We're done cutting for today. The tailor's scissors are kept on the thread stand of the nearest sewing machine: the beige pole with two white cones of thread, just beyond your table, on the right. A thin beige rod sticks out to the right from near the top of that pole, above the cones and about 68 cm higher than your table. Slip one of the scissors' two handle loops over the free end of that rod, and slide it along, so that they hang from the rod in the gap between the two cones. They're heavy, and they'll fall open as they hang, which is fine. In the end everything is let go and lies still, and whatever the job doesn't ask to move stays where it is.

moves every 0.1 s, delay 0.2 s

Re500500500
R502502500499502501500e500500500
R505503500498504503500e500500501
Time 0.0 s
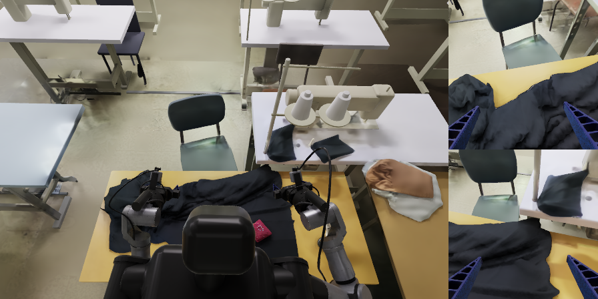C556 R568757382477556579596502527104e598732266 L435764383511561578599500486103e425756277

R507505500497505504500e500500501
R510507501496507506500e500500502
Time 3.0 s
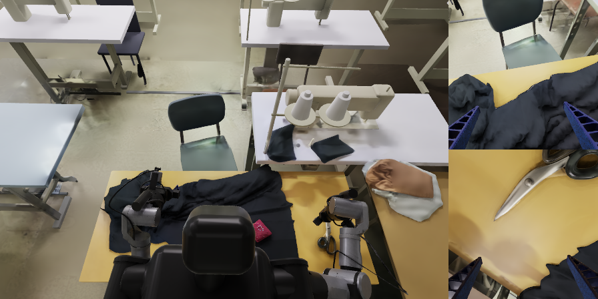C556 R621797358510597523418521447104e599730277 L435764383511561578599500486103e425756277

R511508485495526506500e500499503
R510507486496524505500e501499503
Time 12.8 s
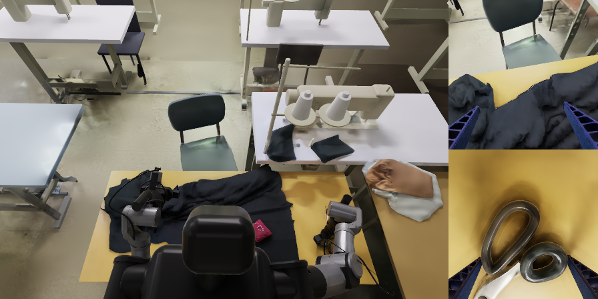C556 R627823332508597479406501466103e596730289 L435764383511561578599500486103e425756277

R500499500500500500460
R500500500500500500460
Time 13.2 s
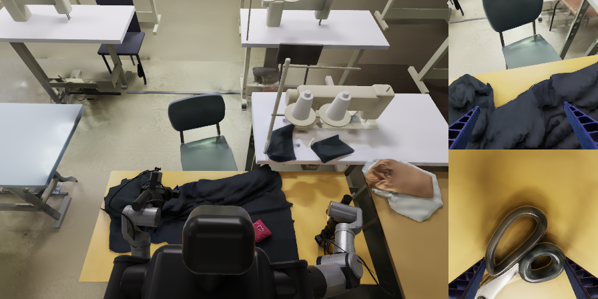C556 R627823332509597479406501466091e596730289 L435764383511561578599500486103e425756277

R500495500
R500491500
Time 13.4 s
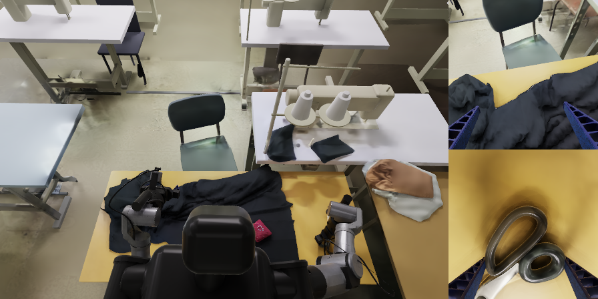C556 R627823332509597479406501466091e596730288 L435764383511561578599500486103e425756277

R502479503503496498490
R503470506505491496490
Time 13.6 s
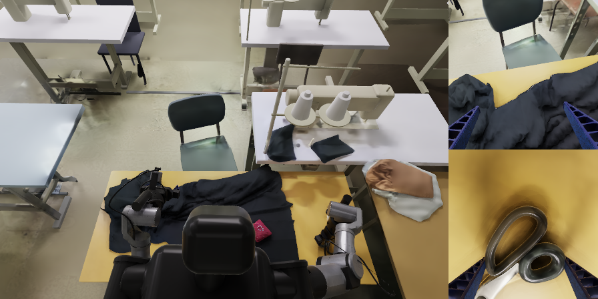C556 R627822331508597479406501465091e597730288 L435764383511561578599500486103e425756277

R505462508507486493490
R504458511508484492490
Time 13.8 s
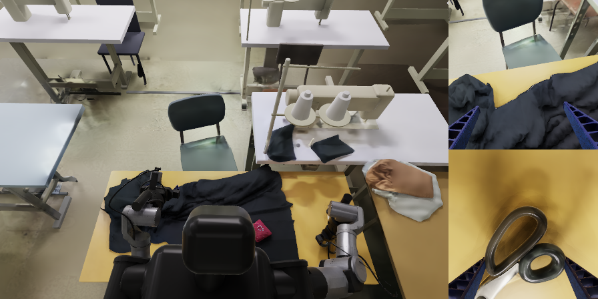C556 R628816332512598482408504460091e599728282 L435764383511561578599500486103e425756277

R505457511507483491490
R506459513507483491490
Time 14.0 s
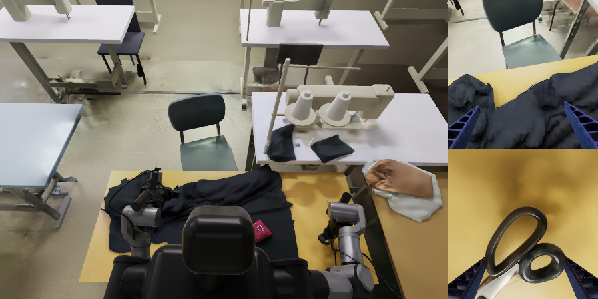C556 R628808333520597489414512450091e602726277 L435764383511561578599500486103e425756277

R507460514506484491490
R507460515506484490490
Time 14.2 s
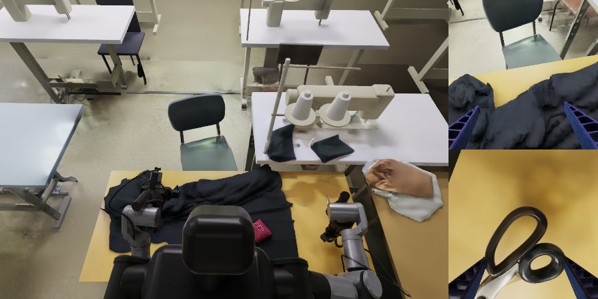C556 R629801335525597495420517443091e604723273 L435764383511561578599500486103e425756277

R507461517506484489490
R507462517505484489490
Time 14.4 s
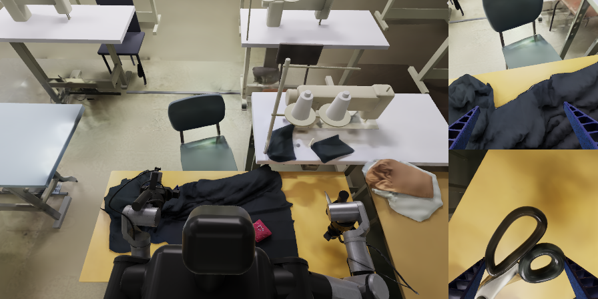C556 R631794338531595501428525435091e606720270 L435764383511561578599500486103e425756277

R508462518505484488490
R508462519505484487490
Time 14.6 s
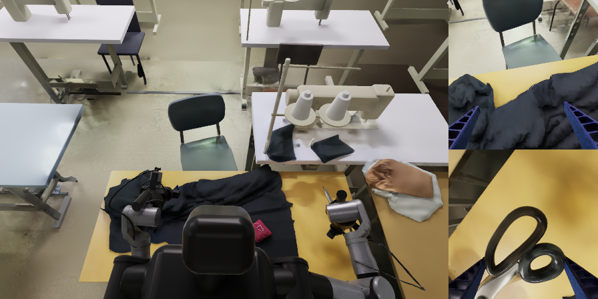C556 R632784341539591510441534426091e608716267 L435764383511561578599500486103e425756277

R507464519503484487490
R507464519503485487490
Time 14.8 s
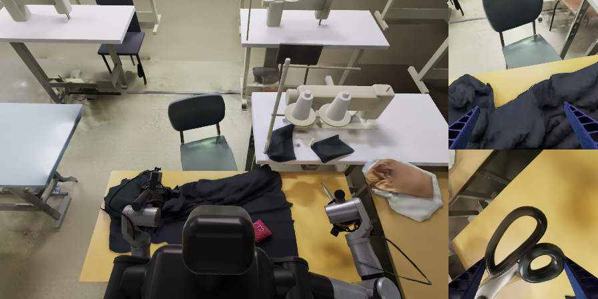C556 R634779344545588516451539422091e609713266 L435764383511561578599500486103e425756277

R508464520503485487490
R508464520502485487490
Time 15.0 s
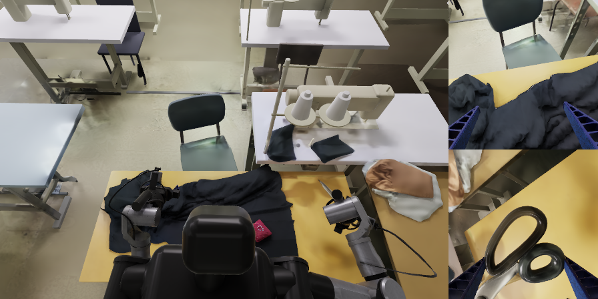C556 R636770348551582524467545417091e611709266 L435764383511561578599500486103e425756277

R508464521502486486490
R507465521502487485490
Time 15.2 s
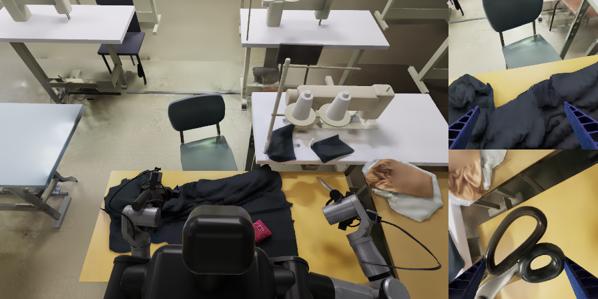C556 R637765351555579529477547415091e612706266 L435764383511561578599500486103e425756277

R506466521501487485490
R506466521500486485490
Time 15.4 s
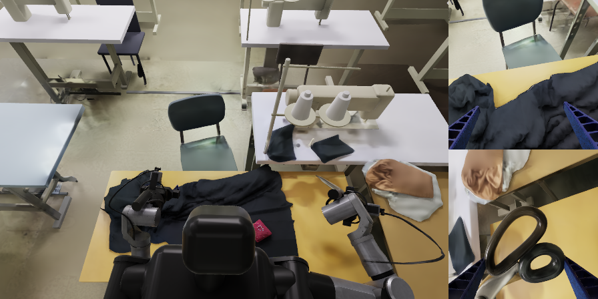C556 R639758355559572535491550414091e613703266 L435764383511561578599500486103e425756277

R506466521499487485490
R506465521499488484490
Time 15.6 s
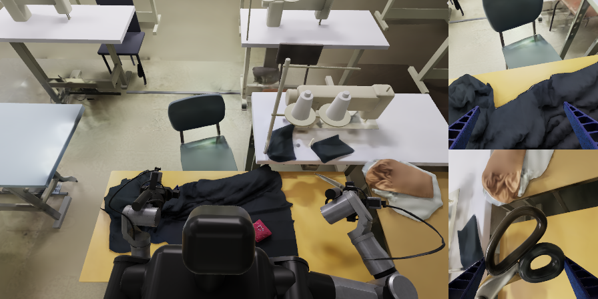C556 R640750360563565543508549413091e614698267 L435764383511561578599500486103e425756277

R505465523499488484490
R505467522499489484490
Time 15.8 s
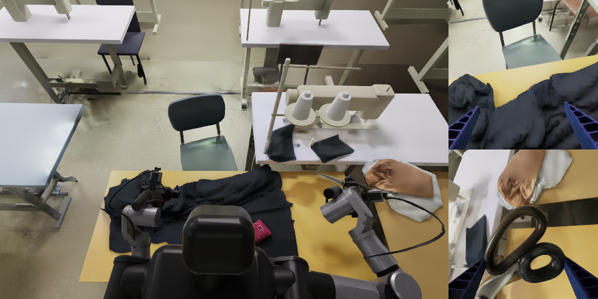C556 R642743364567558547521546414091e614695268 L435764383511561578599500486103e425756277

R506467522499489483490
R505468521498490483490
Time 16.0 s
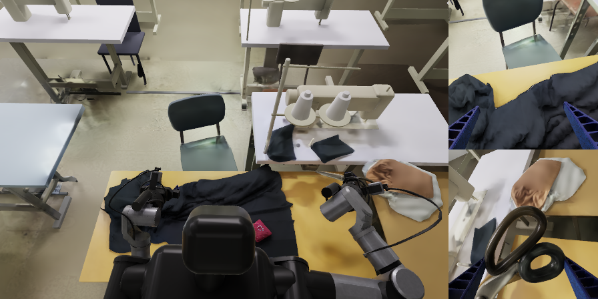C556 R643737368568551552534541415091e614691270 L435764383511561578599500486103e425756277

R505467521497491483490
R505466522497491482490
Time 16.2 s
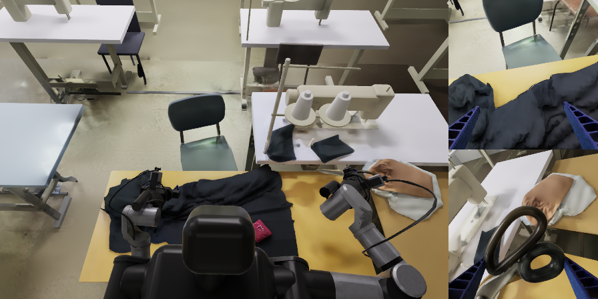C556 R644731372570544556545534417091e615687272 L435764383511561578599500486103e425756277

R505467522497492482490
R504468521496492482490
